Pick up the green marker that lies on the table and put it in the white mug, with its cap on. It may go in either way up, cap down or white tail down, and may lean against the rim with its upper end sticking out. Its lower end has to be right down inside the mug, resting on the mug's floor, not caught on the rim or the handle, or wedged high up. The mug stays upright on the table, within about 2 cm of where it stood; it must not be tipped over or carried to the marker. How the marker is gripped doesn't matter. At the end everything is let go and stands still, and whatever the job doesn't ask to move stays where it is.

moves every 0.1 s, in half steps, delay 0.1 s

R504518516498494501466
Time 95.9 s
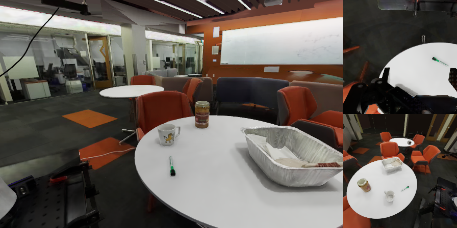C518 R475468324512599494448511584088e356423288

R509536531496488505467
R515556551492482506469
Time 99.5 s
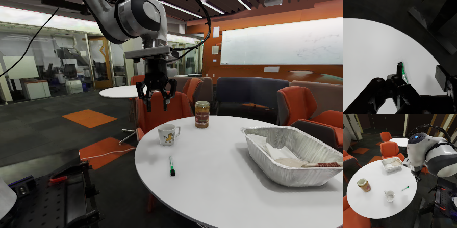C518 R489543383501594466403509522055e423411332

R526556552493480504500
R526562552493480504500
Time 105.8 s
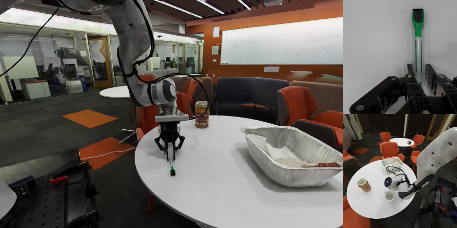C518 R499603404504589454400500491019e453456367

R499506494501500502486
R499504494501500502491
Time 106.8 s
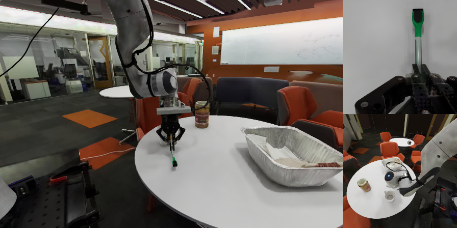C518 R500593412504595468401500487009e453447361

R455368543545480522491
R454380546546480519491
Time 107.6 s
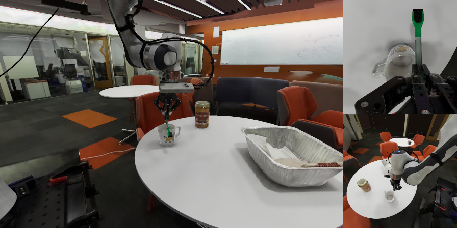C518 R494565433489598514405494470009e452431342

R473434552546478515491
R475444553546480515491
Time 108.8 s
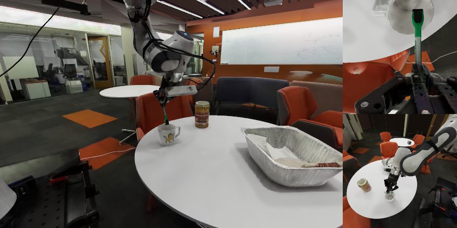C518 R490555450472583548411497454009e464439330

R492498524518492504491
R493496522517492503491
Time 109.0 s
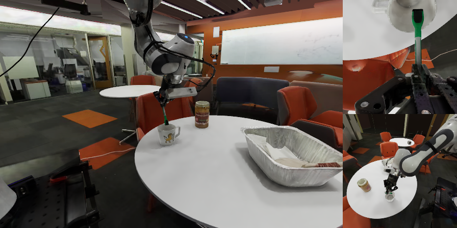C518 R490556451471582550412498453009e466441330

R495494516514492502491
R495490512510494502491
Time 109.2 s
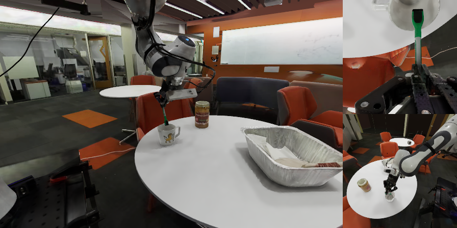C518 R490557452470580552412498452009e467443329

R496488509509494500491
R495486507507494501491
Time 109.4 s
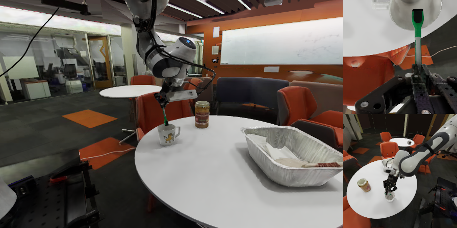C518 R490557453470579553412498452009e468444329

R494484505506494499491
R495488503504496500491
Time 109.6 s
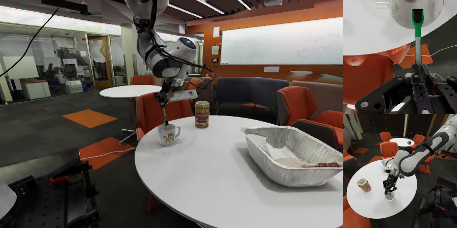C518 R490556453469579554412499452009e468444329

R496492500
R496496497
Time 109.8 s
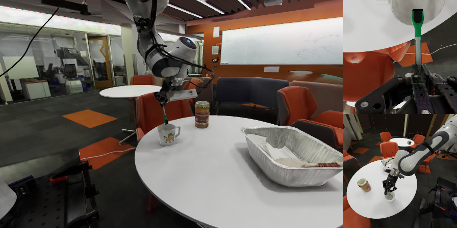C518 R489555454469578555413499451009e468444329

R497498495
R497500495
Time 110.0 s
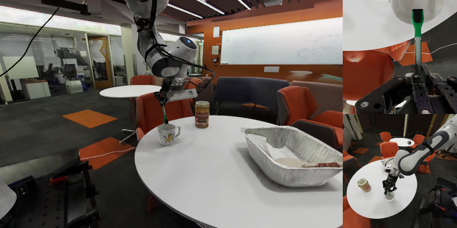C518 R489555454469577555413500451009e468444329

R497500495
R497500495
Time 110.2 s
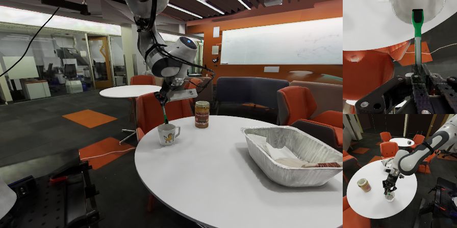C518 R489555454469577555413500450009e468444329

R497500495
R497500495
R497500495
R497500495
R497500495
R498498496
R500498496
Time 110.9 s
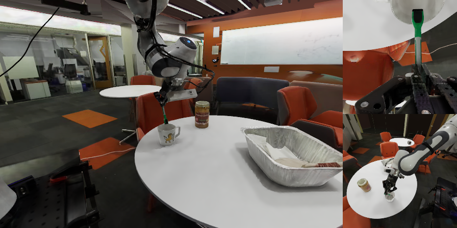C518 R489555454468577555413500450009e468444329

hold
hold
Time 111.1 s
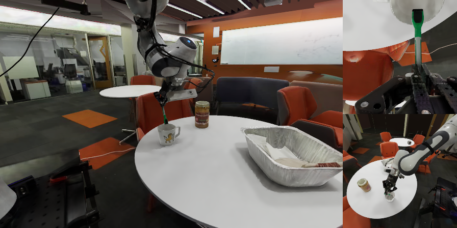C518 R489555454468578555413500450009e468444329

hold
hold
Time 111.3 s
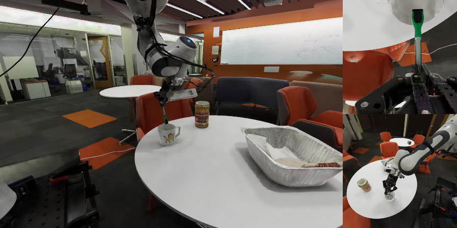C518 R489555454468578554413500450009e468443329

hold
hold
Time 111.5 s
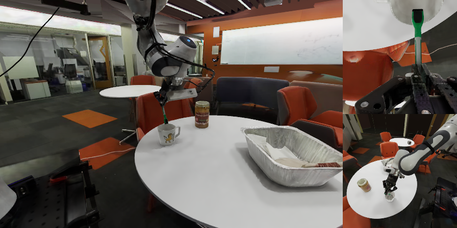C518 R489555453468578554413500450009e468443328

hold
R499520503
R496540505
R497568504
R499588507
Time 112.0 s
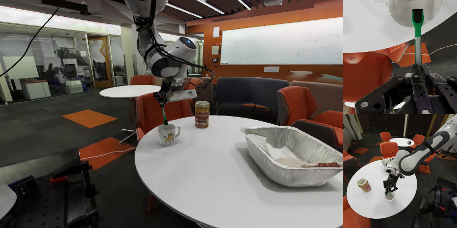C518 R488557452468578553413499450009e468444329

R500582513
R505582518507500496491
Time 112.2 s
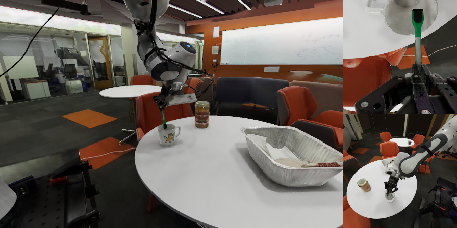C518 R488562451467579552413497450009e469445329

R508574521507500496491
R514568522506500495491
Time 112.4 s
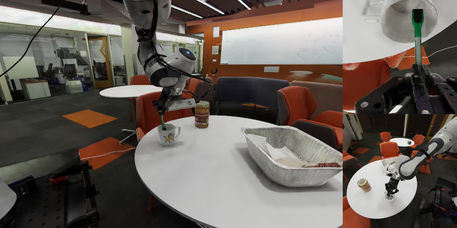C518 R487566450467579552413496451009e470448330

R514560524506498495491
R514552524506498495491
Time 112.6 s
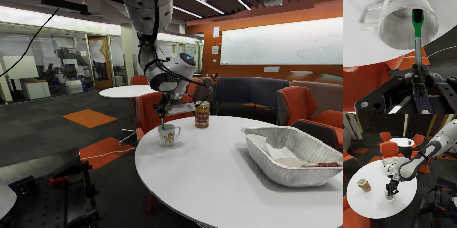C518 R487570450467578553413496451009e472450330

R513546525506498495491
R513544525505498493491
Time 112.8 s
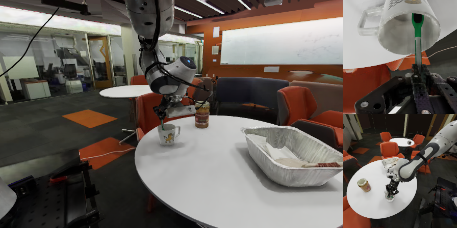C518 R487572450467578553413496451009e472452331

R514544522505498493491
R512544523505498493491
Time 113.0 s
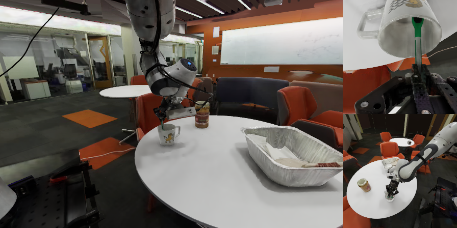C518 R487574450466578553413496451009e473453331

R511542521505498493491
R511538521505498493491
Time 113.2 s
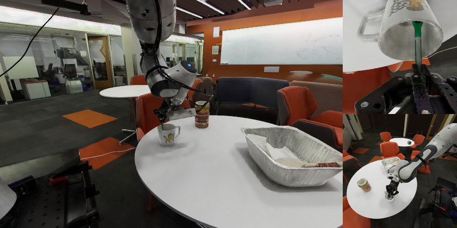C518 R488575450466578553413496451009e473454331

R511534521505498493491
R512528523505498493491
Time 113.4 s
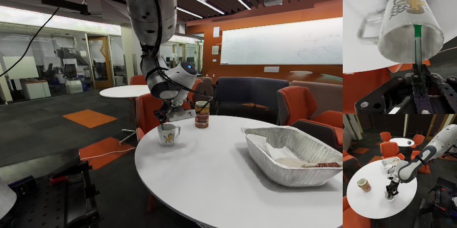C518 R488577449466578553413496451009e474455331

R510526524505498493491
R510524524504498494491
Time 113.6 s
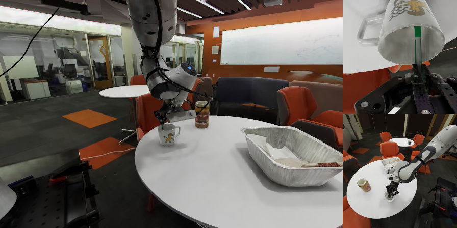C518 R488577449466578553413496451009e474456331

R509524522504498494491
R506522520504500494491
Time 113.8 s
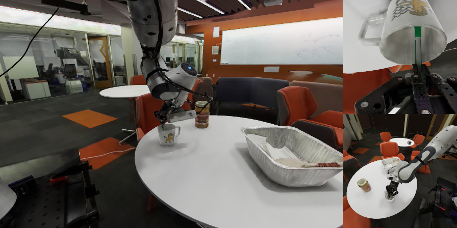C518 R488578450467578553413497450009e474456332

R505516513
R504508507
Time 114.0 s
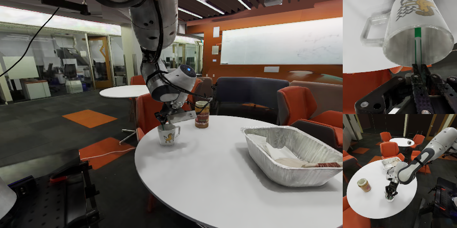C518 R489579452468578554413499450009e474458333

R504504500
R504502495
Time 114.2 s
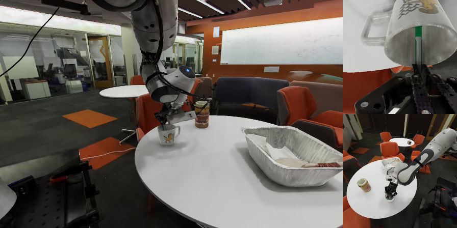C518 R489580453469578554413500450009e475459333

R502502495
R500502496
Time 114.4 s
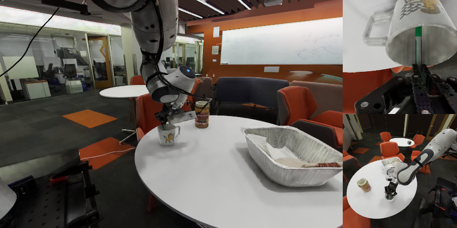C518 R489580453469578555413500450009e475459333

R499502494
R499502494
R499502494
R499502494
R499502494
R499502494
R497502495
R497502495
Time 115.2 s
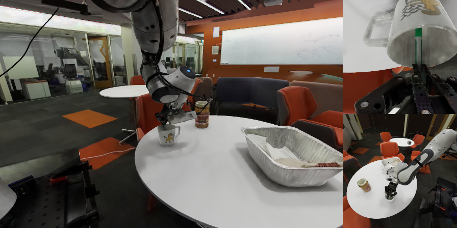C518 R489580453469578555413501450009e475459333

R495502496
R496502497499500503540
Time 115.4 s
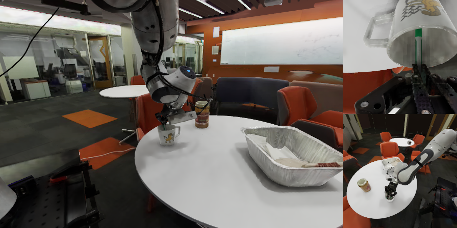C518 R490580453469578555413501450009e475459333

R496502497499500503540
R495500498499500503540
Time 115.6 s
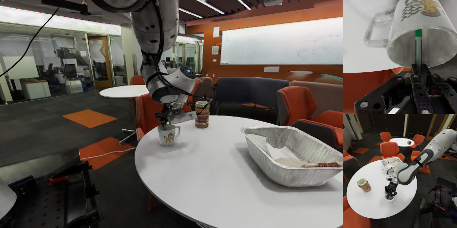C518 R490581452469578555413500450015e475459333

R496492505501500502540
R498470505502498499540
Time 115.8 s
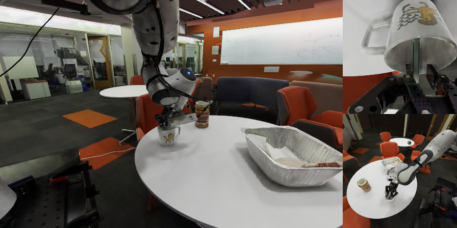C518 R489582451469578554413499451033e475460333

R501456502502498499540
R507424492500500500540
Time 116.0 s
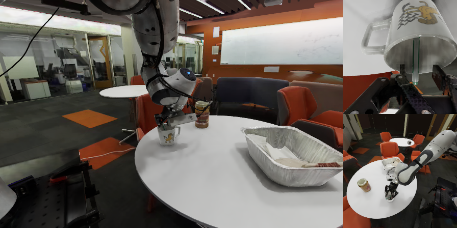C518 R489581452469578554413500451050e475460333

R511398478500500500534
R509376469498498501525
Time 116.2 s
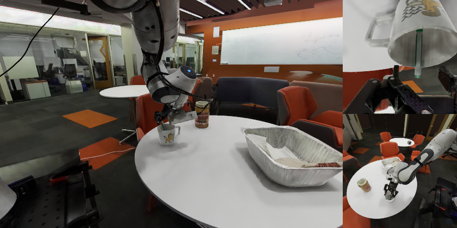C518 R490578453469577556413501451068e475459331

R503366462495498503516
R496400466492498502508
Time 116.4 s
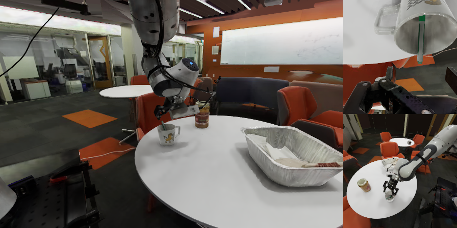C518 R492570452470576557413502451085e474454328

R489436474492498502500
R482468482495500503500
